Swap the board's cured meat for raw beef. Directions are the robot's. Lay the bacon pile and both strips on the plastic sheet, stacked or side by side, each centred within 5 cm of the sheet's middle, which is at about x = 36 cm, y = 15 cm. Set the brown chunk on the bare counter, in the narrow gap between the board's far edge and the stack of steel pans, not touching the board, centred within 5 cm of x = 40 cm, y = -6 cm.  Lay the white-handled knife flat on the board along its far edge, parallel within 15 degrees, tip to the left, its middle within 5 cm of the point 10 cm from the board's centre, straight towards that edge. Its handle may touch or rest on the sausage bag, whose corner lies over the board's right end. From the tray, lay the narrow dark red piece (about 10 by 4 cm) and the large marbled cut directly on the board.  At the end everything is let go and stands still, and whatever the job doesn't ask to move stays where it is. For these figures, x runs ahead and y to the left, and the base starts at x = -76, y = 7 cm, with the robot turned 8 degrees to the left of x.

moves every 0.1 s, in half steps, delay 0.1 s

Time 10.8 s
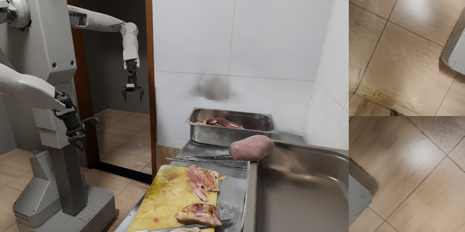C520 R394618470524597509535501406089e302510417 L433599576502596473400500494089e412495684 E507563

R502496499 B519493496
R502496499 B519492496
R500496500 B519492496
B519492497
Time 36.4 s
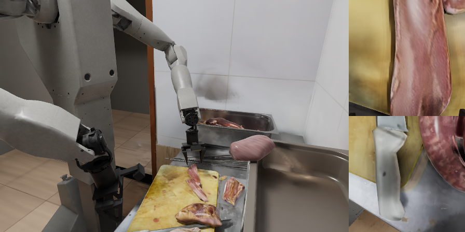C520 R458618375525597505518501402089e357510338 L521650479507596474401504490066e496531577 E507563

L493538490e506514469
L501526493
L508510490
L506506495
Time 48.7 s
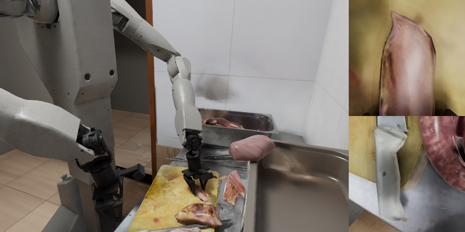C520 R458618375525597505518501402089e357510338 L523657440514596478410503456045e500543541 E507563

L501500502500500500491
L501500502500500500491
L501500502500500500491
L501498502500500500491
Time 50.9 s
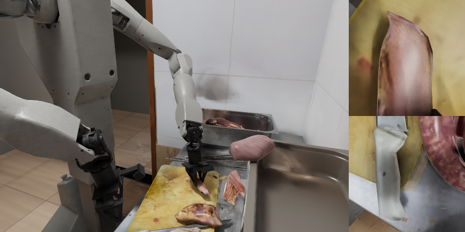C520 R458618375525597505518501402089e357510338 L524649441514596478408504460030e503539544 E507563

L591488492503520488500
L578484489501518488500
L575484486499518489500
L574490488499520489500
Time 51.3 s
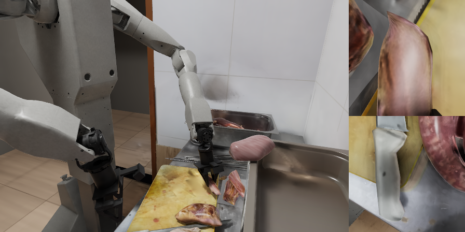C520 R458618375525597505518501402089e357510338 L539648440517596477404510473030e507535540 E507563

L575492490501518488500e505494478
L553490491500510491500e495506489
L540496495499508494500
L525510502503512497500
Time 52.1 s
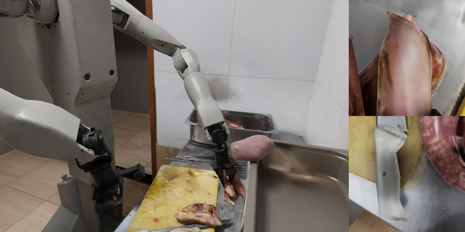C520 R458618375525597505518501402089e357510338 L557647438522594475403519489030e508534534 E507563

L500518504
L499520503
L504514498502504499500
L505508496e488514492
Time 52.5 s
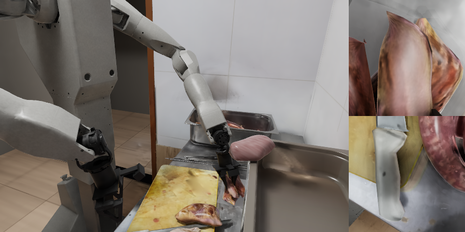C520 R458618375525597505518501402089e357510338 L556652440520595476402518490030e507536532 E507563

L506502495e486514498
L501504497
L494510505500500500514
L497504503500500500514
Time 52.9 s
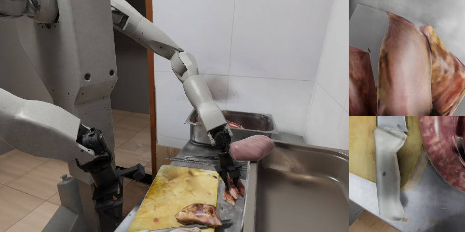C520 R458618375525597505518501402089e357510338 L557652438521595476402519491034e505538531 E507563

L501500502500502500510
L503498501
L504496498
L504496498
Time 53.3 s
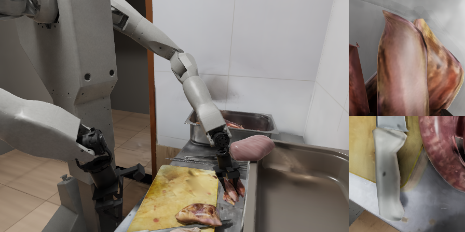C520 R458618375525597505518501402089e357510338 L556653439520595476402519491043e505538532 E507563

L504496498
L504496498
hold
hold
hold
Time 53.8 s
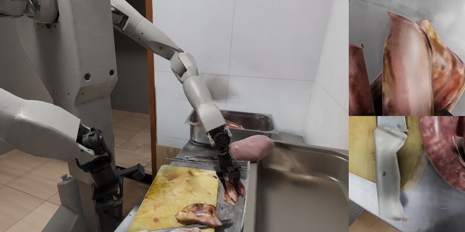C520 R458618375525597505518501402089e358510338 L557653439521595475402519491043e505538532 E507563

hold
R500510509497498499473 L495482504
R499524516493498499473 L493468508
R497538528493498499484e500542520 L491448513500500500540
R493546538496496500500e498552525 L497440523502498499540
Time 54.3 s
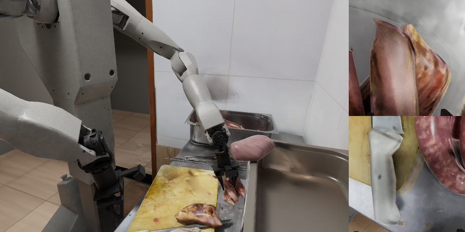C520 R458621377527596502519496402060e358513340 L554649439520595475402519493057e507536535 E507563

R485556540494496501500e497554528 L492444512503512497533
R480560542492496501500 L485452496502528495514
R483550541495496502500 L483466481503536492505
R493538532496496500500 L479476468501536493500
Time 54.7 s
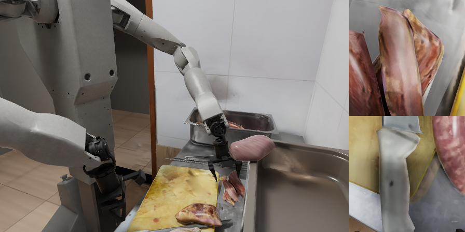C520 R456631383527596497522491403060e359521344 L551641440519595475403522508089e510531540 E507563

R500518515 L481480467503536492500
R502504505e492514510 L478480466501538493500e500498491
R505496498e491510509 L480480465501538493500e497504493
L476490471502536495500
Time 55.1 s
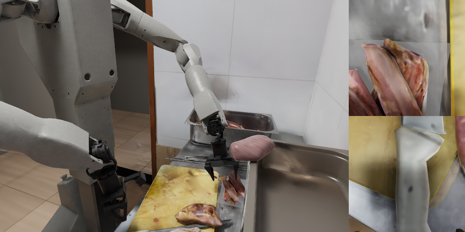C520 R460632384530595496522488403060e360525346 L550636433519594471411529534089e512528538 E507563

R483508506 L465500481505536498500
R488504503 L474488472504538494500e499500487
L482478464501538493500e497504488
R502496499 L480482465501536493500
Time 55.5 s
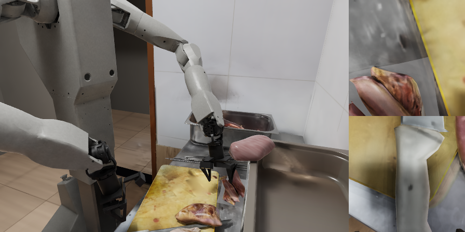C520 R456634386528596496523490403060e359525346 L544636429514594470424530558089e513528535 E507563

R504496498 L471490474504536494500
L473488470504536494500e498502486
L478482466502538495500e492510488
L479484468499536494500
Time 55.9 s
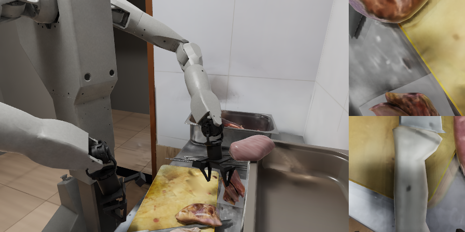C520 R457634385528596496523490403060e359525346 L540634423511595470444531577089e513527532 E507563

L469496479504536494500
L472492478504536494500
L474486468504538494500e493510484
L481478463501538493500e487516486
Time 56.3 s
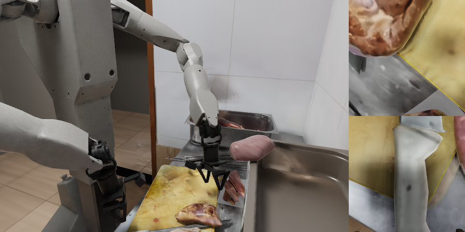C520 R457634385528596496523490403060e359525346 L534634421507596472468529591089e513527529 E507563

L475484465500536496500
L463500482505536496500
L482498489503522497500e489514494
L491486480500518496500e485518496
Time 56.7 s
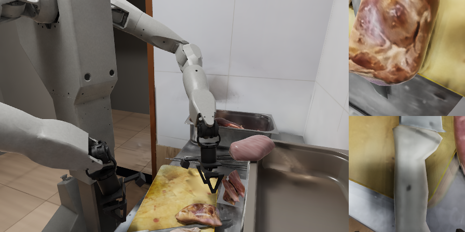C520 R457634385528596496523490403060e359525346 L529633416504596473492527596089e512529526 E507563

L488488479501520497500
L477504493505522498500
L487496491501512497500e489512496
L492492486499512498500e487516500
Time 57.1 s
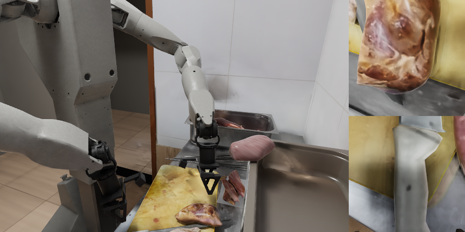C520 R457634385528596496523490403060e359525346 L527631413503596473505526596089e511531524 E507563

L491494489500514500500
L482502495502516499500
L487498491501516497500
L490494487501514497500
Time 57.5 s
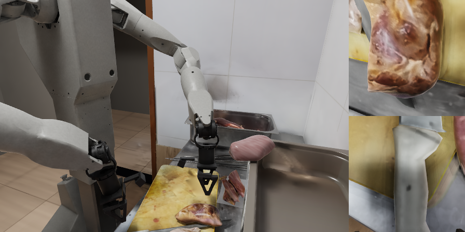C520 R457634385528596496523490403060e359525346 L525631412501597474515526596089e510532523 E507563

R500496500 L497490488499506498500e492508497
L502492495e492510501
L498500501
L492506506
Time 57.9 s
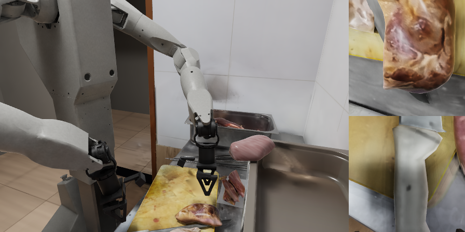C520 R457634385528596496523490403060e359525346 L526629409502596473518527595089e509533522 E507563

L495502502
hold
L500496500
L500496500
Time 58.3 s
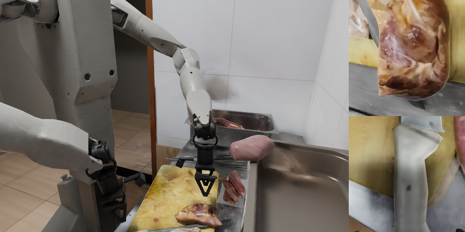C520 R457634385528596496523490403060e359525346 L525630410501596473518526595089e508534521 E507563

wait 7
L499524498
L499548494
L497570493
L486576484
L485550487
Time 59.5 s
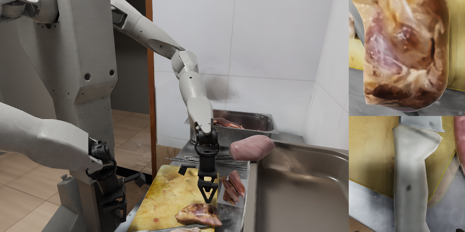C520 R457634385528596496523490403060e359525346 L527641409502596473517526595089e505537518 E507563

L489540485
L493542484e467528467
L504540489e466526469
L490536492
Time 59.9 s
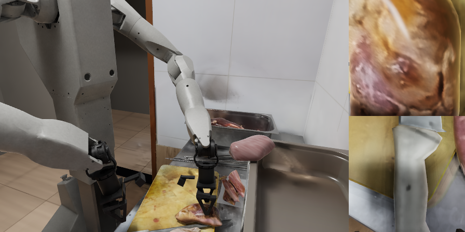C520 R457634385528596496523490403060e359525346 L528649406503596473517526595089e501541512 E507563

L485524496
L492510493
L498502496500502500460
L501498497502502499460
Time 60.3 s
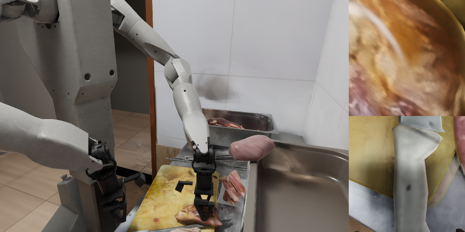C520 R457634385528596496523490403060e359525346 L524653405501596473517527595076e498544509 E507563

L500498500502502499460
L503498501502500499460
L503498501502500499460
L503498501502502499460
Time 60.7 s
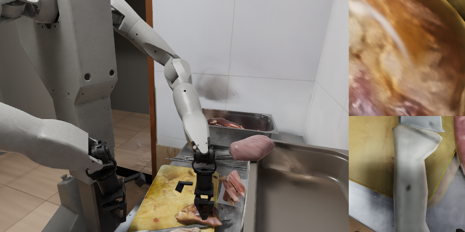C520 R457634385528596496523490403060e359525346 L524653405501596473517526595070e498544509 E507563

L503486501
L503474501
L502456499
L504442494
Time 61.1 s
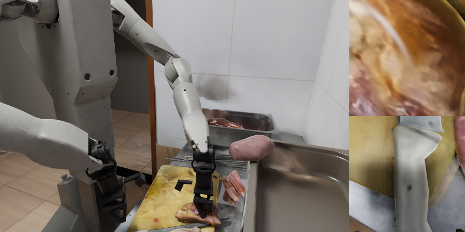C520 R457634385528596496523490403060e359525346 L523652408501597477519523595070e499542511 E507563

L507430486
L510424482494498501490
L509446485494498501490
L505472487
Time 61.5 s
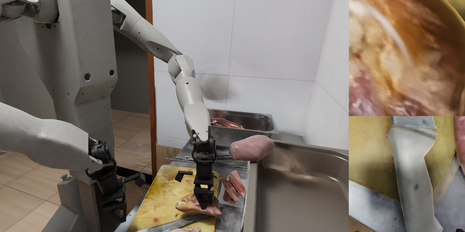C520 R457634385528596496523490403060e359525346 L524641407500597476519524595070e502540515 E507563

L501490493
L499492492
L498490490
L498488490
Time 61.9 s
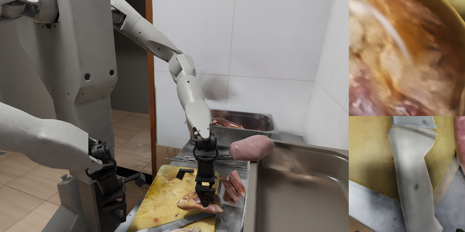C520 R457634385528596496523490403060e359525346 L525641408501597476518524595070e503539516 E507563

L498490490
L499492492
L502494495
L503494497
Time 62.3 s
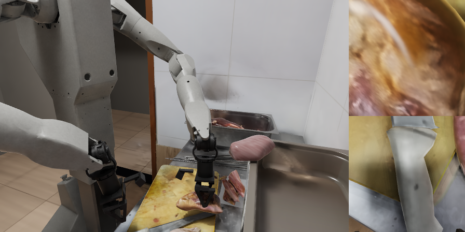C520 R457634385528596496523490403060e359525346 L525640407501597475518525595070e503539516 E507563

L501494497
L501496497
L502496499
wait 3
R510522493500488500500
R518546485501476502500
R527560477498478501500
R542556485499482498500e534534522
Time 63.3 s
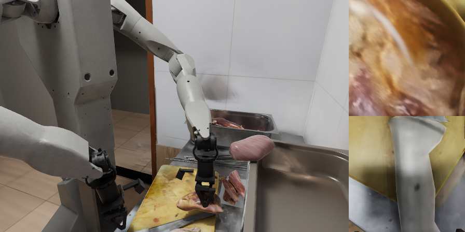C520 R456643382525597500534491407060e362527347 L525640406501597475518525595070e503539515 E507563

R533538496501488497500e517534523
R520540504
R500556513
R502550510
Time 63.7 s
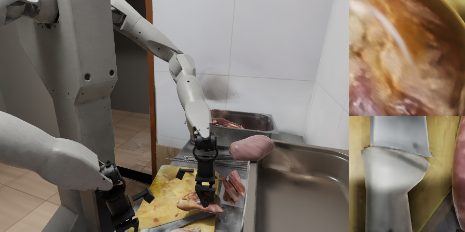C520 R463651380527596501538490408060e367532350 L525640406501597474518525595070e503539515 E507563

R513534509e507530525
R510516508e498522521
R503512507
R493510510500500500460
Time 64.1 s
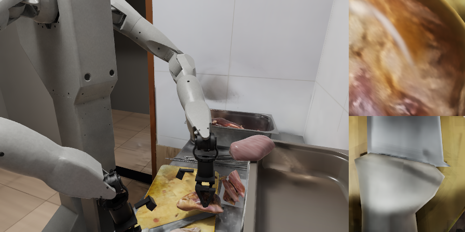C520 R465656381528596501539490408060e368537354 L525640406501597474518525595070e503539515 E507563

R501500502500500500460
R500498504500500500460
R501498502500500500460
R501498502502500499460
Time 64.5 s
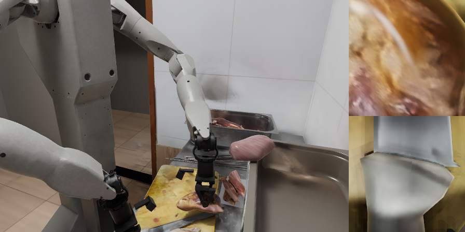C520 R465656381527596501539490408049e368537354 L525640406501597474518525595070e503539515 E507563

R499488507
R495476509
R486474513500488500490
R482474519499476498490
R492476510499478498490
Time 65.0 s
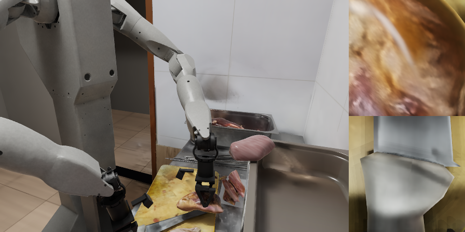C520 R459655385525597503546491412049e366536353 L525640406501597474518525595070e503539515 E507563

R502478504501482497490e489490494
R511478499499484494490e488496499
R502486504500486496490
R495492509502492499490
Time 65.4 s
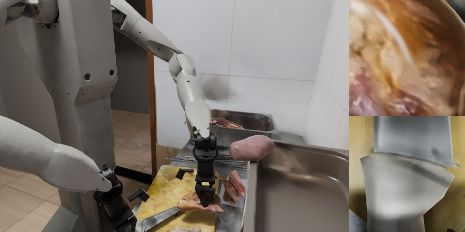C520 R459652385526596506556490418049e365534352 L525640406501597474518525595070e503539515 E507563

R500494504
R509490500
R516488497
R514488496
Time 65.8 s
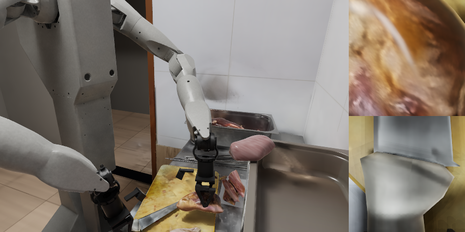C520 R457653387524597507557492419049e364533351 L525640406501597474518525595070e503539515 E507563

R513490499
R510490498
R507492501
R503496501
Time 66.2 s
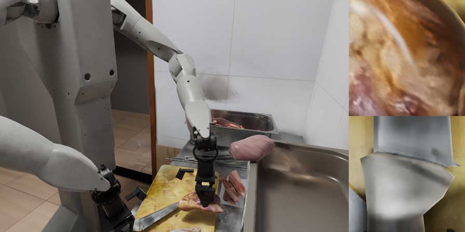C520 R458652387526596507557491419049e365533351 L525640406501597474518525595070e503539515 E507563

hold
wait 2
L505498498499484498490
L514500496497468499490
L514502498496462500490
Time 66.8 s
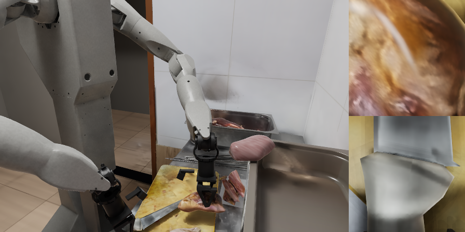C520 R458652387526596507557491419049e365533351 L528639406505596473507526596070e502540516 E507563

L506506499496464502490
L507508501498464501490
L505508498496464502490
L509506496496464500490
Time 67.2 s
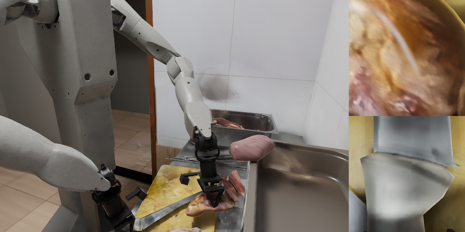C520 R458652386526596507557491419049e365533351 L531640405512595473482529594070e500543516 E507563

L507506497496464500490
L507506497496464502490
L506504495496464502490e488506488
L508504494497464499490e489506485
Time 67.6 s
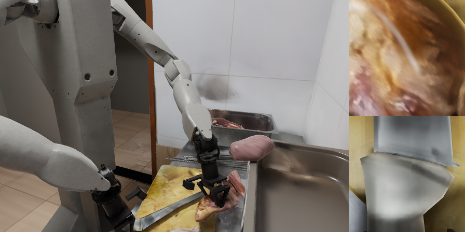C520 R458652386526596507557491419049e365533351 L535641405519595474457532584070e497546515 E507563

L510502493497464499490
L512502492496464500490
L508506494496464500490
L506510495496464500490
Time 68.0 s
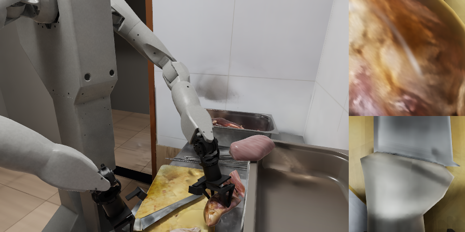C520 R458652386526596507557491419049e365533351 L539641404527593477437535569070e494548512 E507563

L506512493496464502490
L509518491496464502490
L513520490496464500490
L509530487497476499490
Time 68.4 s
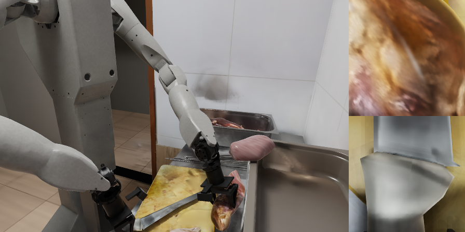C520 R458652386526596507557491419049e365533351 L544643403533593482421538548070e489551506 E507563

L501538488501488502490
L499534487
L502524490500496500490
L502510490
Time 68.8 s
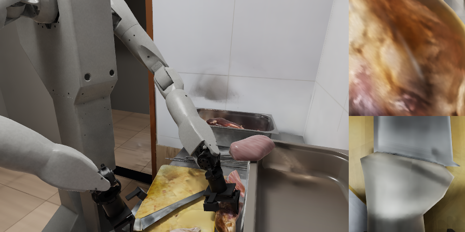C520 R458652386526596507557491419049e365533351 L546650402534593485417537543070e484552499 E507563

L500508491
L499510492
L500510491
L503508492
